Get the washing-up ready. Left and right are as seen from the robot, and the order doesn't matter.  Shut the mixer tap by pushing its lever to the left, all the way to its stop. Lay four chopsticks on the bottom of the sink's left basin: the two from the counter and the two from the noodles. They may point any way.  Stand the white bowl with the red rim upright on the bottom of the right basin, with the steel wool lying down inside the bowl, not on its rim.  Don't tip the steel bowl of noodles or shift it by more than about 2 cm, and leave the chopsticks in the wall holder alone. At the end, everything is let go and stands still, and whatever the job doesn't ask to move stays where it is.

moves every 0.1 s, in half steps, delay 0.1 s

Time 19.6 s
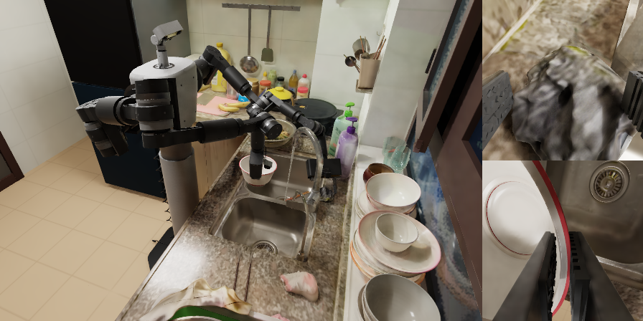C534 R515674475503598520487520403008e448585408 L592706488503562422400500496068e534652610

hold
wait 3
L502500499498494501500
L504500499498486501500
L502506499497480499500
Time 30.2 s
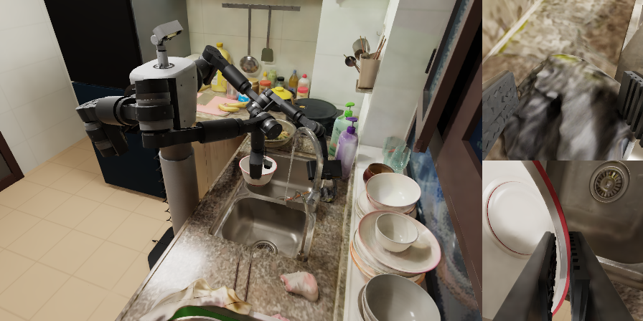C534 R515674475503598520487520403008e448585408 L592707486504563422400500495062e533647607

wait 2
L500502500
L500504500
L502502506500492500500
L504500511502486499500
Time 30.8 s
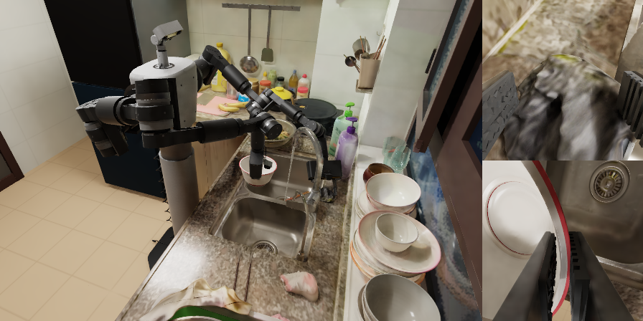C534 R515674475503598520487520403008e448585408 L592707486505562422400499493062e534647608

L506512521503486497500
L509508520502484499500
L506508517502486499500
L505506513502486499500e492540518
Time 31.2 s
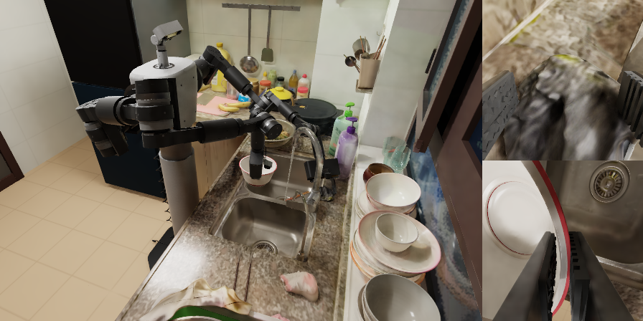C534 R515674475503598520487520403008e448585408 L593707488515563424402499480062e536654616

L503504509502486499500e484548508
L498504501498488501500
L499504496496492500500
L499504496495492498500
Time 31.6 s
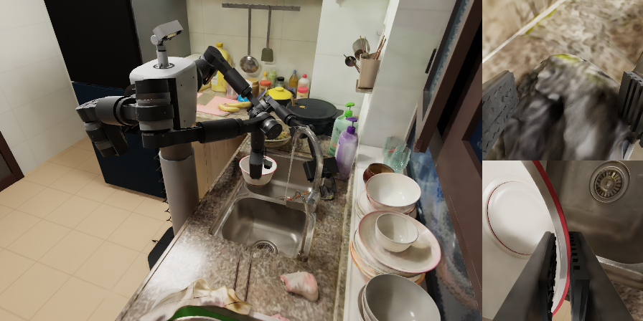C534 R515674475503598520487520403008e448585408 L594707489521563425404500472062e535660619

L500504496493492498500e479538501
L500504494490494497500e476542498
L496504489491496499500
L494506489493498498500
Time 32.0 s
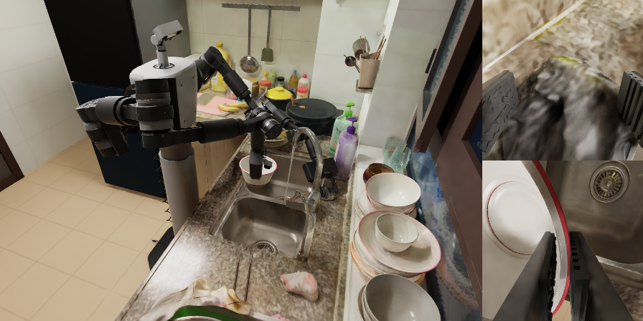C534 R515674475503598520487520403008e448585408 L595707489527558423406500467062e532666619

L498474494
L496446501
L496442512499500498508
L495456521499500498508
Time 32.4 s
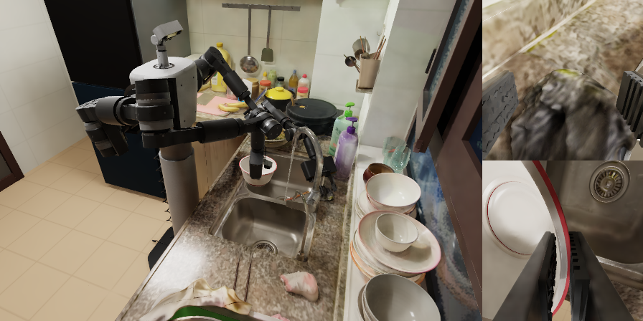C534 R515674475503598520487520403008e448585408 L593702488527556422406499467064e532667620

L493470528500500500514
L494474530500500500511
L496486518e497516514
L500496506e492512503
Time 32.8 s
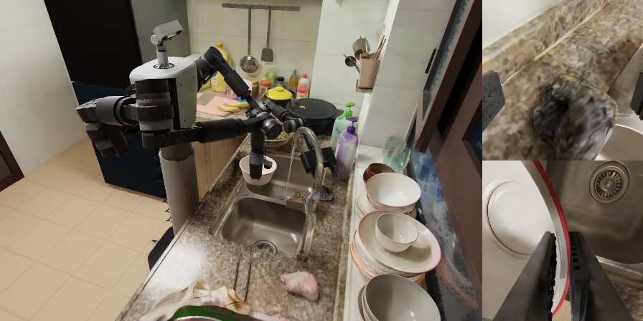C534 R515674475503598520487520403008e448585408 L592695493528556422406500466080e534667625

hold
hold
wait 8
L493512488491522499500
L486522473482544496500
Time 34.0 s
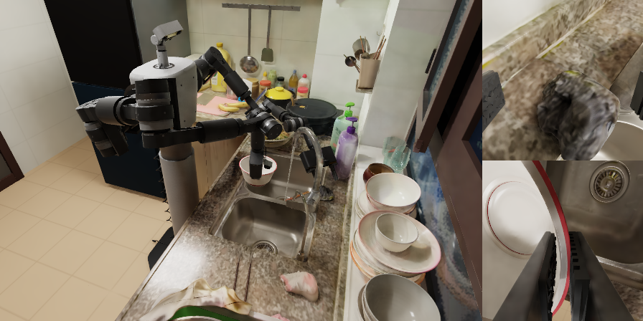C534 R515674475503598520487520403008e448585408 L591695492524555420404500471080e533668626

L498534482484534497500
L503538486487522500500
L500536489494510502500
L500530494
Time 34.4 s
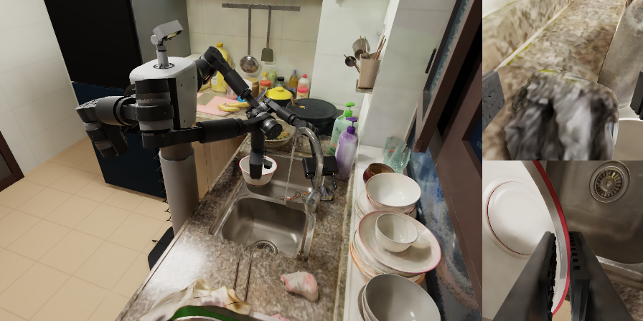C534 R515674475503598520487520403008e448585408 L590703489507547412400500493080e534665623

L497526499
L500526500
L500516500
L499504498
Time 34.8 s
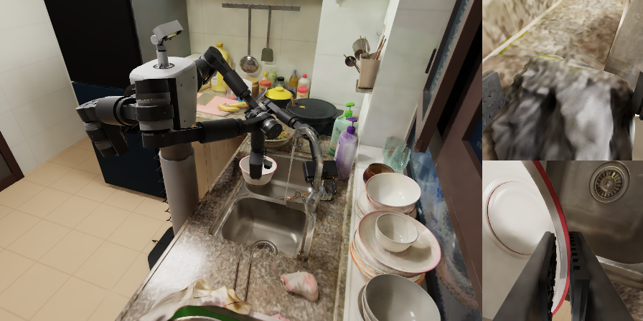C534 R515674475503598520487520403008e448585408 L590707489506546412400501493080e532666620

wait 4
L500502500
L500504500
L500504500
L500506500
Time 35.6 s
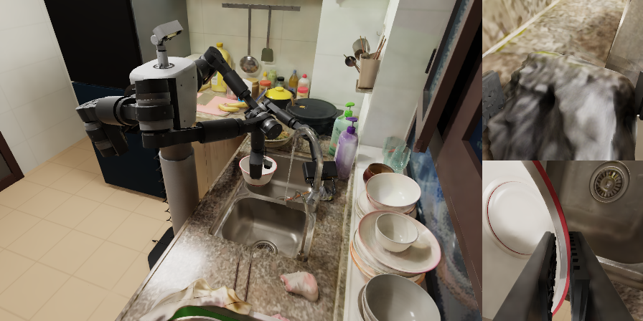C534 R515674475503598520487520403008e448585408 L590708488506546412400500493080e532666620

L500506500
L500506500
L498506501
L498506501e507494508
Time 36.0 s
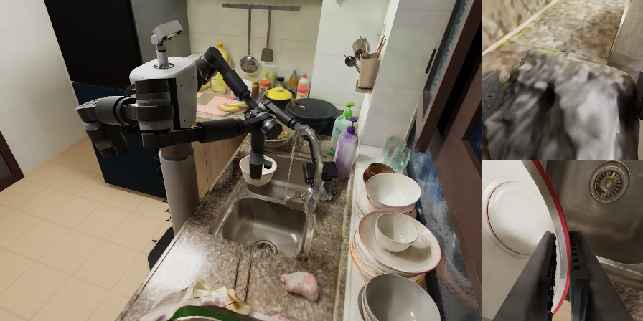C534 R515674475503598520487520403008e448585408 L590709488506546411400501493080e532666620

L500506500e509492507
L500506500
L501506502
L500500500
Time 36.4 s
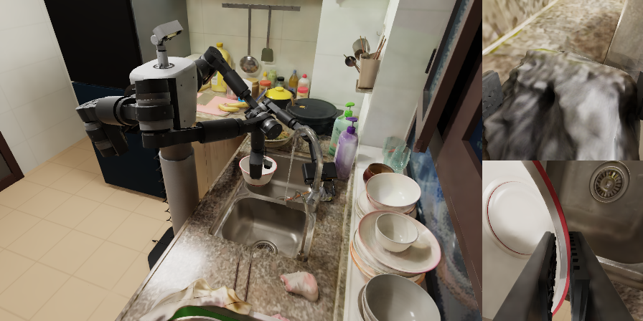C534 R515674475503598520487520403008e448585408 L589709487506545411400500494080e532665620

hold
hold
hold
L500502500500500500484
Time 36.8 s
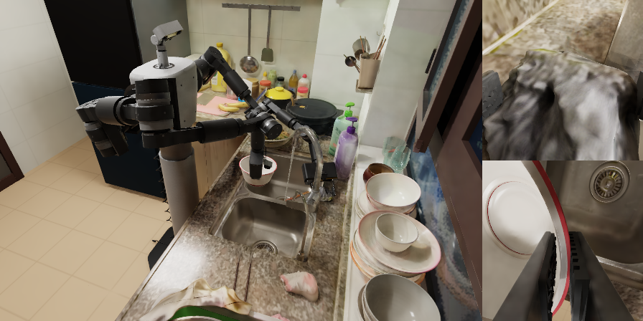C534 R515674475503598520487520403008e448585408 L589709487506545411400500493080e532665620

L500502500500500500484
L500500500500500500491
L500500500500500500491
L501502502500500500491
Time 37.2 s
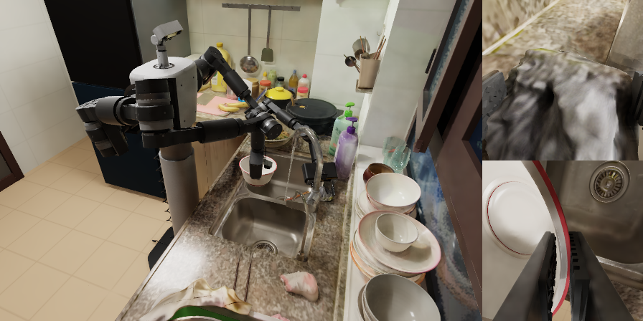C534 R515674475503598520487520403008e448585408 L590709487506545411400500493074e532665620

hold
L500488500
L498476501
L500470500
L503470501
L503482501
